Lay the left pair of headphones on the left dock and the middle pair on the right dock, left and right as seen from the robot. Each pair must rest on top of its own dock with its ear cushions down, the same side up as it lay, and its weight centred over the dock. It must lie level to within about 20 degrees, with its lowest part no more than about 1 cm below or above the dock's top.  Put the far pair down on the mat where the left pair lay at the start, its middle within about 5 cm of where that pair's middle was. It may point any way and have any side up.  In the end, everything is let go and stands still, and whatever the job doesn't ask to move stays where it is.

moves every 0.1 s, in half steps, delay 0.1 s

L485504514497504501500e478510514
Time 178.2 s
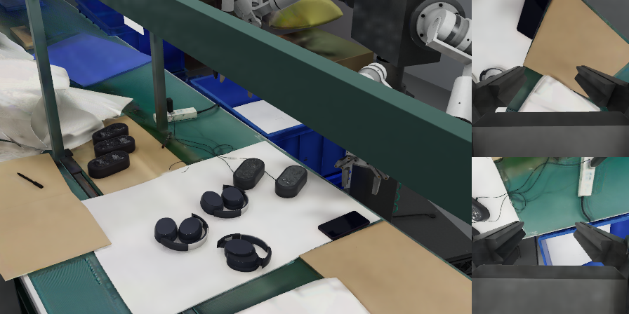C530 R487720819495600497470501595075e517686864 L588728599500600499589500455075e631685565

R503504499 L444508553491516508500e423530552
R503504499 L396500598481528519500e364538598
L367476626476534528500e335526628
L377454623477532530500e352502628
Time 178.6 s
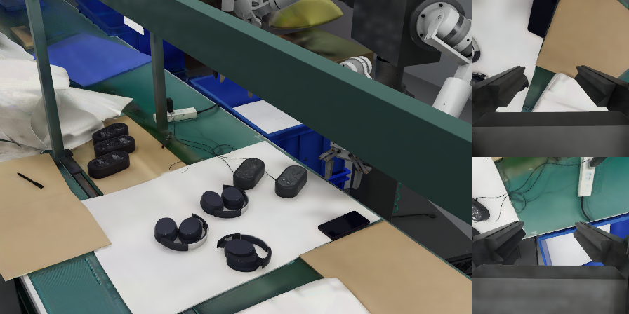C530 R487720819495600497470501595075e517686864 L566727619484598486578504438075e611688581

L415454590484522524500e399492593
L466476537494510511500e460494539
L496494507
hold
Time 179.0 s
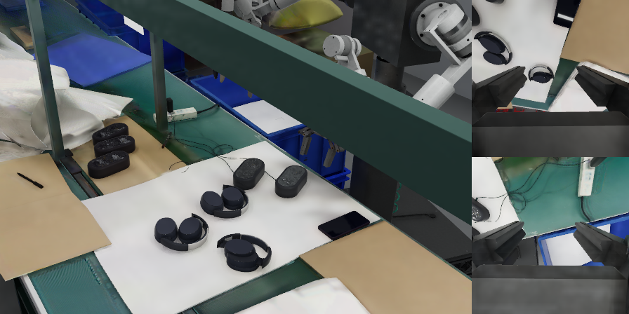C530 R487720819495600497470501595075e517686864 L558722628475595483573507432075e597688593

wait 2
L497504508e497500503
L485514525501502498500e490498511
L474528546499504496500e480494521
L463542568499504496500e468490532
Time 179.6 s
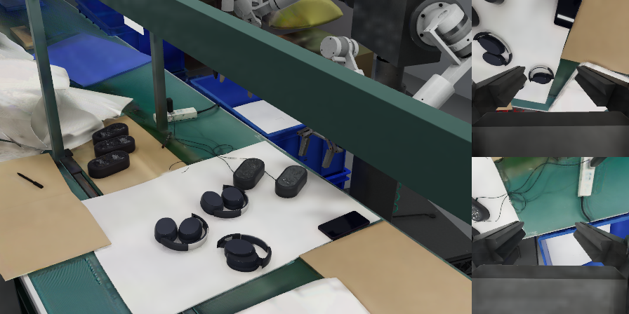C530 R487720819495600497470501595075e517686864 L556725632477596483573505431075e595688595

L455556584498506493500e463486540
L451570591496506494500e458482549
L446582592493506496500e456480555
L445590583490504499500e455478559
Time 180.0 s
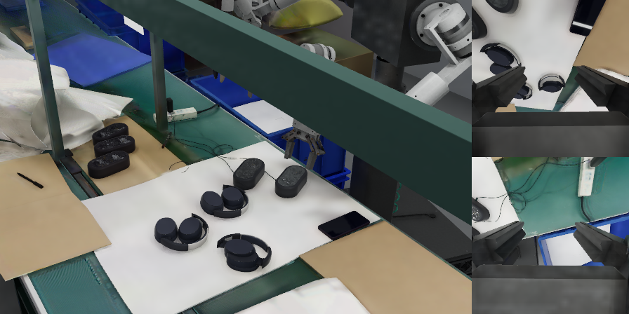C530 R487720819495600497470501595075e517686864 L545740650480596480570500429075e587684605

L442594573489502503500e455474565
L437596557485502506500e459472566
L430590538484502511500e462470570
L422578520484502516500e467470567
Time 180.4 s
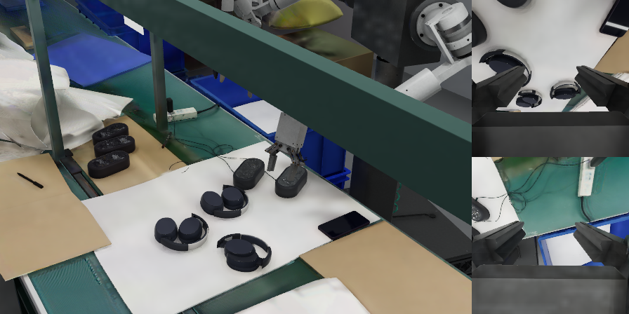C530 R487720819495600497470501595075e517686864 L532761662475592470570495428075e579679619

L414564505484502518500e472470565
L411546494485502520500e476472559
L415530489487502521500e483476551
L424516487490502518500e488480542
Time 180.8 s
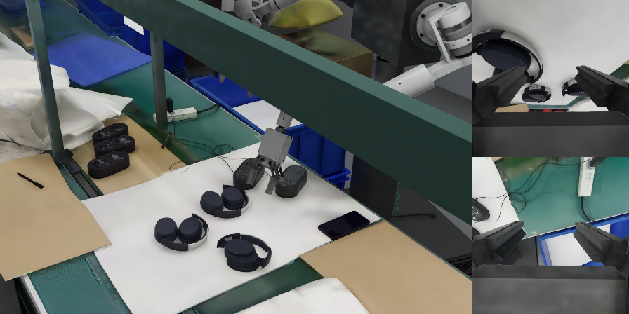C530 R487720819495600497470501595075e517686864 L513772661462584460570497428075e574673631

L440506491493502515500e492486531
L464502494495500509500e496492520
L488500498e497496508
hold
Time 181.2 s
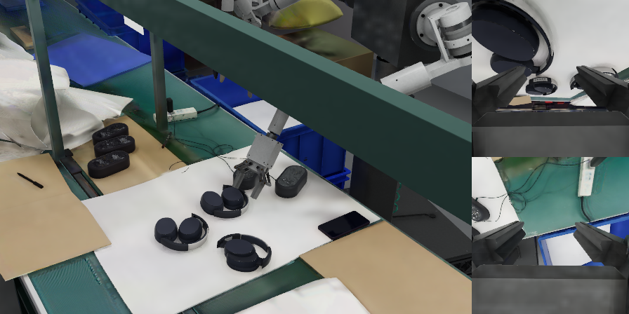C530 R487720819495600497470501595075e517686864 L505772660456579457569499428075e572671636

hold
hold
hold
L501508498502500501460
L500514494500500500460
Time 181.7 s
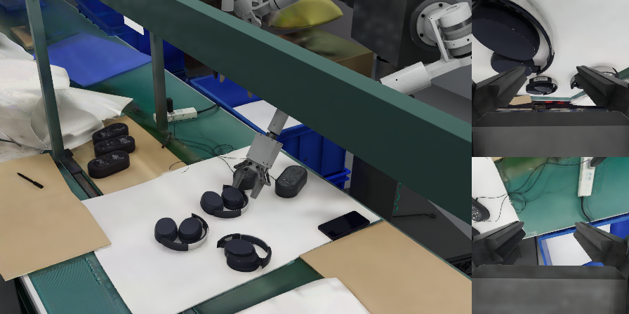C530 R487720819495600497470501595075e517686864 L505773660456579458569500428065e572671636

L499514491500502500469
L500514494500502500489
L501516496
L501516492
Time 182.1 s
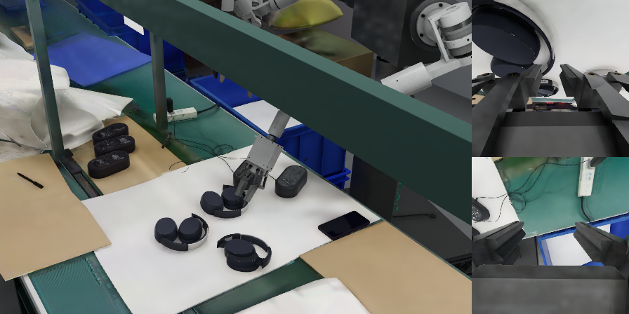C530 R487720819495600497470501595075e517686864 L505776659456580459568500427032e573673636

L498518493
L497520497497500501500
L497522497
L498522499499500502500e501502517
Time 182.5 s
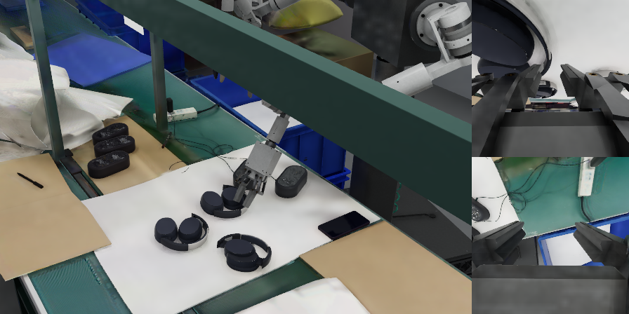C530 R487720819495600497470501595075e517686864 L504781657455579457569500427032e574674638

L499522497499500504500e501500517
L497520497
L497520497497500501500
L499520497
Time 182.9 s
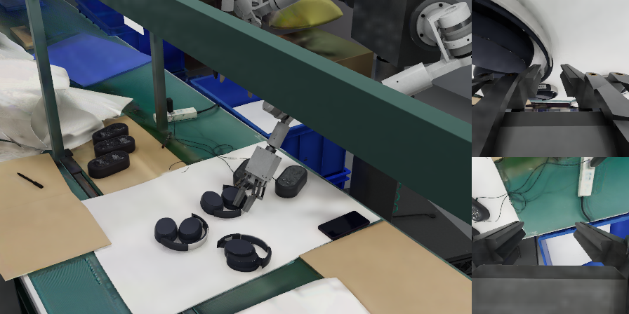C530 R487720819495600497470501595075e517686864 L503784656454577456569500428032e575675641

L500522500
L498520499497500501500
L500512500
L500504500500502500468
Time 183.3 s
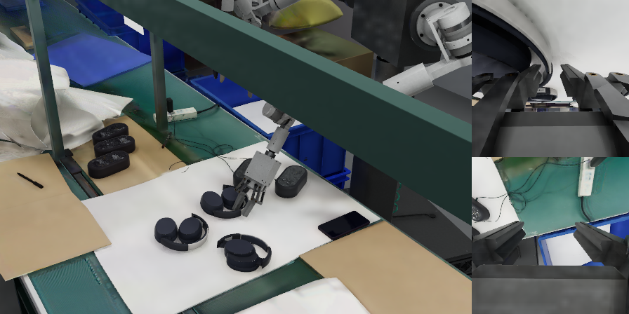C530 R487720819495600497470501595075e517686864 L503788656454576455569500428032e577677644

L500502500500502500468
L500500500500500500480
L500500500500500500489
L500500500500500500489
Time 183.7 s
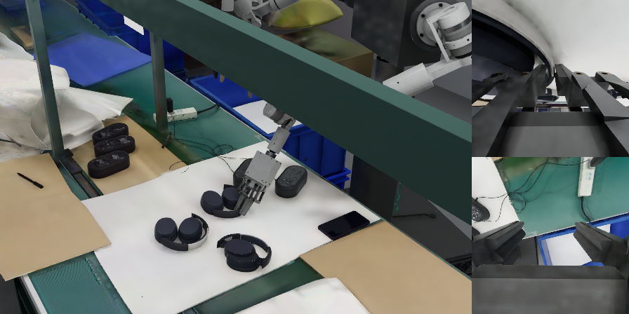C530 R487720819495600497470501595075e517686864 L503788657453577456568500427013e577677644

L500500500500500500489
L500494500
L500486500
L500476500
L498468499
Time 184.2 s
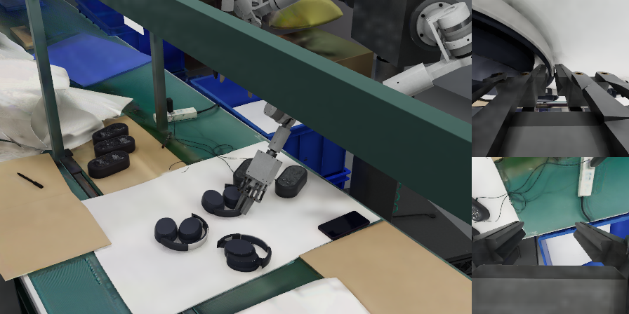C530 R487720819495600497470501595075e517686864 L504786658453577456568499426013e576676643

L498466499
L498466499
L498480499e487480494
L496494499
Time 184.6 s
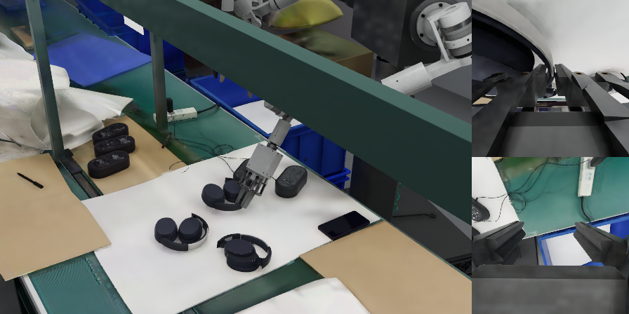C530 R487720819495600497470501595075e517686864 L504780657453577456568500427013e573673640

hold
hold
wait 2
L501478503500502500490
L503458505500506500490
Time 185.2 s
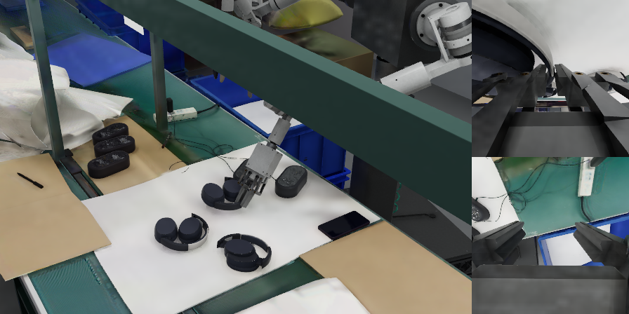C530 R487720819495600497470501595075e517686864 L504778658453577457567499426013e572671639

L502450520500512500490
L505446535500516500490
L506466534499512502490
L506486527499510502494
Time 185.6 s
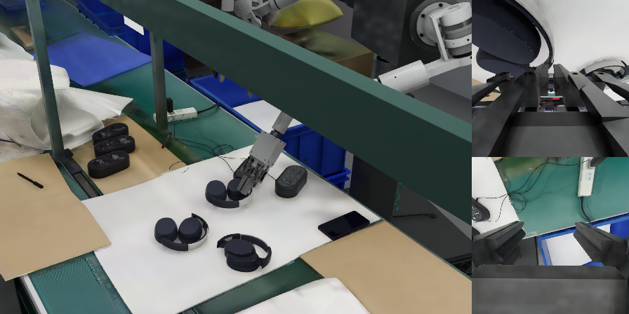C530 R487720819495600497470501595075e517686864 L504768664449576461560500420000e569666635

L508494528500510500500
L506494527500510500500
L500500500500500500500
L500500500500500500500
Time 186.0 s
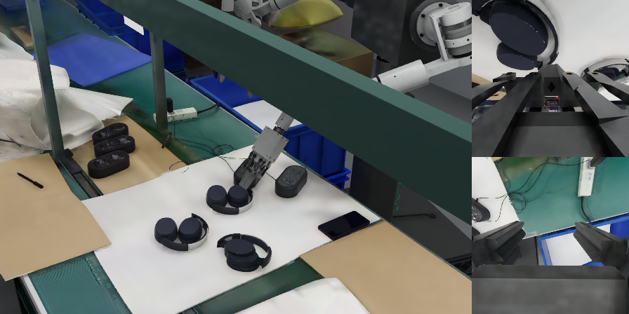C530 R487720819495600497470501595075e517686864 L505768667447576463557500418000e569666635

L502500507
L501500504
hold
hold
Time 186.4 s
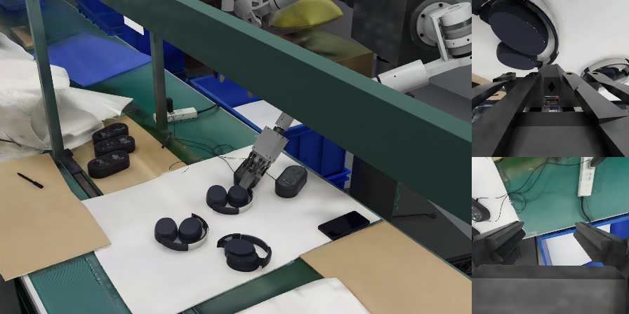C530 R487720819495600497470501595075e517686864 L505768667447576463557500418000e569666635

Le501502498
L501504504501504496500e503506492
L501508509503508491500e505510485
L501512511504510489500e508516482
L499514510504512487500e512520477
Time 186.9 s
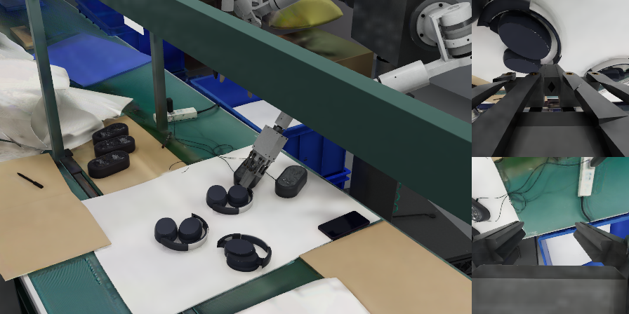C530 R487720819495600497470501595075e517686864 L506769670450580469550498413000e571668632

L497516509505516485500e516526472
L494516506507516485500e517528468
L491516501507516485500e520530466
L487514496506518487500e523530463
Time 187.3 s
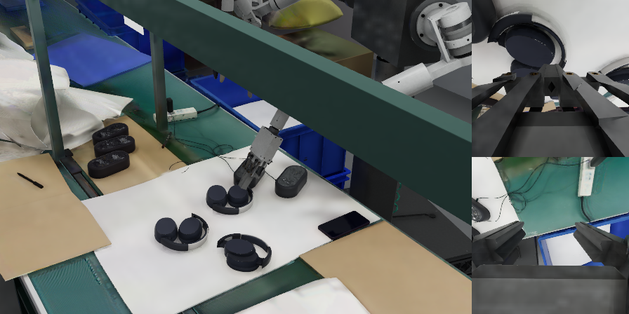C530 R487720819495600497470501595075e517686864 L504772672455586477539496408000e574673627

L485514489508520490500e523530461
L484514480508518490500e526530460
L484512473505516491500e527530465
L485510470504516495500e528528467
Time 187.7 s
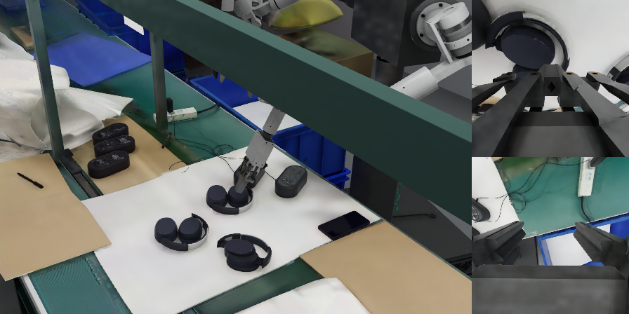C530 R487720819495600497470501595075e517686864 L501774669459590488524498403000e578679619

L486510466505514497500e528526467
L486510466503510497500e524522472
L489508469503508499500e519516481
L493506477503506499500e516512484
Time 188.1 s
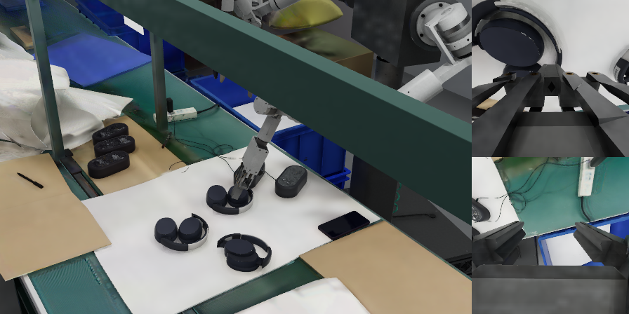C530 R487720819495600497470501595075e517686864 L498776662460591494514500401000e583683614

L496504482e509508491
L498502493e503502497
hold
hold
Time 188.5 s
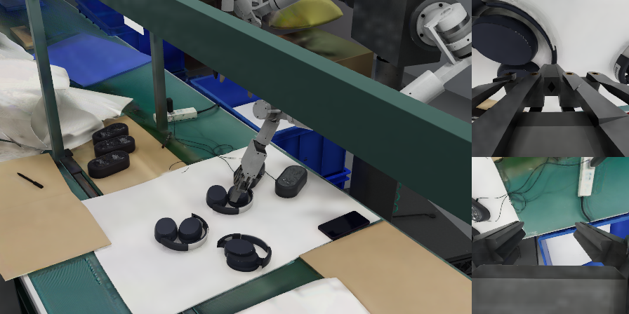C530 R487720819495600497470501595075e517686864 L497776660460591495513500401000e584685612

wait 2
L497506495500502500540
L494510492500502500540
L493512489500500500535
L492514491500498500515
L495516496e490488499
